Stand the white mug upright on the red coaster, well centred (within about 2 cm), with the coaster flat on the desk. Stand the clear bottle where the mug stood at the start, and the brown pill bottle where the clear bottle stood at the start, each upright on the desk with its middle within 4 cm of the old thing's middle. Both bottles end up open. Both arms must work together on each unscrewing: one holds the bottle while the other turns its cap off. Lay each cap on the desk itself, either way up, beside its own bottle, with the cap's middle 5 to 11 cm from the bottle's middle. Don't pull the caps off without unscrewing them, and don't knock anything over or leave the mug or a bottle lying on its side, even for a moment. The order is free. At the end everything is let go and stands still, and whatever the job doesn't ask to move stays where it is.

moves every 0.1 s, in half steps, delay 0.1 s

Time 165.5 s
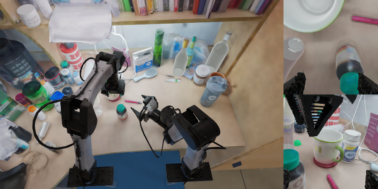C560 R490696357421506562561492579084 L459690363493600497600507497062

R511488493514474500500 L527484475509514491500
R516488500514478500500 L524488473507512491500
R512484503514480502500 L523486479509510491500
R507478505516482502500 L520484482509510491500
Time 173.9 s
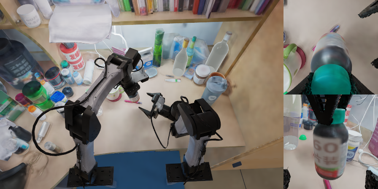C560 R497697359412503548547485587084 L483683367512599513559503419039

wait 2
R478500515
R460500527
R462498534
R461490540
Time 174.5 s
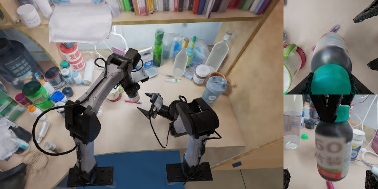C560 R494698360411505546545486588084 L483683367512599512559503419039

R467490540504506500500
R467490540504506500500
R474490535504506500500
R478490532502506500500
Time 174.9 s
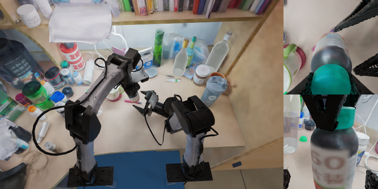C560 R488698363411505546545486588084 L483683367512599512559503419039

R480490528504506500500
R478488528504506500500
R481490526504506500500
R481488526506504501500
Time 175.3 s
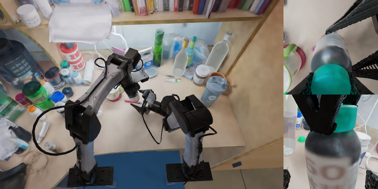C560 R486699365411506546545487588084 L483683367512599512559503419039

R480486528506504503500
R483486524506504503500
R488484519506504503500
R492484515506504503500
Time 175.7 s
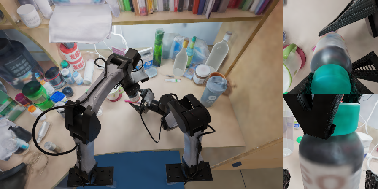C560 R484700367411506546545487588084 L483683367512599512559503419039

R494484515506504503500
R494484515506504503500
R494484515506504503500
R494484513506504503500
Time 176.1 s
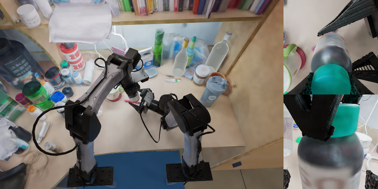C560 R484699367412506547546486588084 L483683367512599512559503419039

R497490510
R499494506
R500496502
R500494500
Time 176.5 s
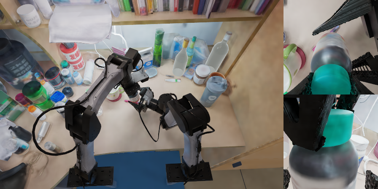C560 R483698369412505548547486587084 L483683367512599512559503419039

R500494500
R498494500
R498494500
R498494500
R500496500
R500496500
R500496500
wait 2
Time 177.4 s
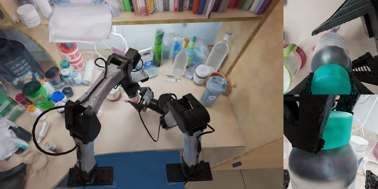C560 R483698369412504548547485587084 L483683367512599512559503419039

hold
hold
hold
R500500500500500498460
R500500498500500498460
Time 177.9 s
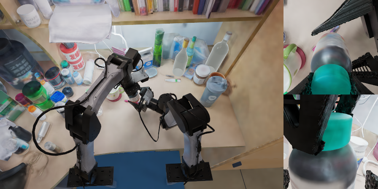C560 R483698369412504548547485587074 L483683367512599512559503419039

R500500498500500498476
R500500500500500498485
R500500500500500498485
R500500500500500500485
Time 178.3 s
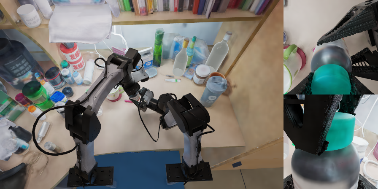C560 R483698369412504548547485587056 L483683367512598513559503419039

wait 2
L500500498493454495490
L498500498487408488490
R502502500 L498498498482368482490
L498498498480346479490
L498498498479336477490
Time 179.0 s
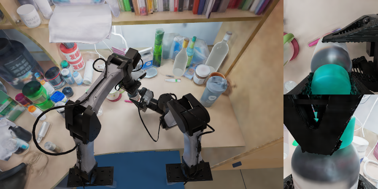C560 R483698369412504548547485587056 L482683367512598513585497447039

R502502500 L500498498479332477490
R502504500 L500496498479330477490
R502506500 L500496498479328477490
R502510500 L500496498479328477490
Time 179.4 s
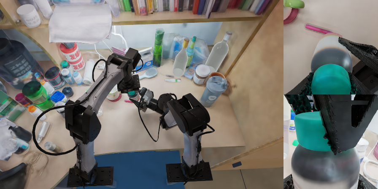C560 R483698369412504548547485587056 L481684366511599513596486523039

R502512502 L500496498479328477490
R502510502 L500494498482360480490
R502504502 L500492498486390484490
L500486496490416487490
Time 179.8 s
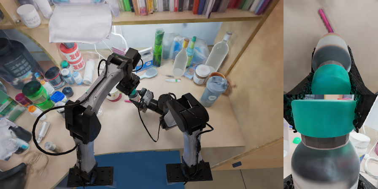C560 R483700369412506548547486587056 L480684364510599513553484583039

L500480496491428489490
L500478496493438491490
R502496502 L497478494491446493490
R502494502 L495484489491454495490
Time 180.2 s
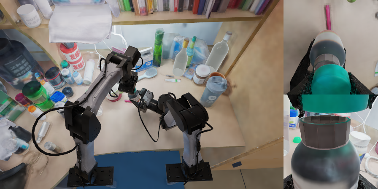C560 R483700369412506548547486587056 L481680364511598515521483596039

R500494500 L494494487490468497490
R500492500 L494502487490480499490
R498496500 L494504487492488501490
L495504489494492501490
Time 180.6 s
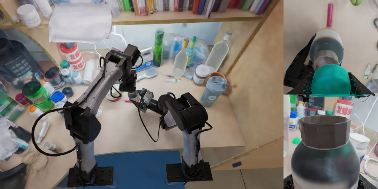C560 R483700369412504548547485587056 L481679364512598515507484599039

L495504489494494501490
L495504491494496501490
L495504491496498501490
L497502494
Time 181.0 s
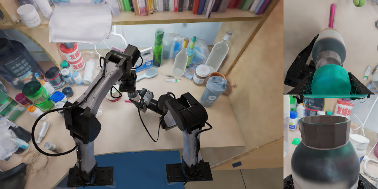C560 R483700369412504548547485587056 L481679363511598513505486599039

L499502496
hold
hold
hold
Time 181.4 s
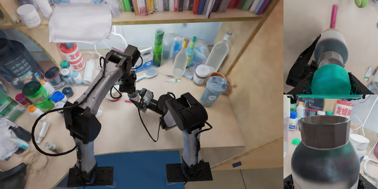C560 R483700369412504548547485587056 L481679363511599513505487599039

R505514509496496503490
R510528517493490507490
R515522544490482513490
R522504565490476519490
R516484550494480517490
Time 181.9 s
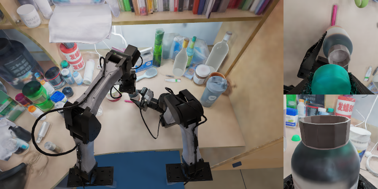C560 R484704374410503544544489589056 L481679363511599513505487599039

R514480546489478511490
R513488542482474502490
R517496560478474499490
R526530564468478494490
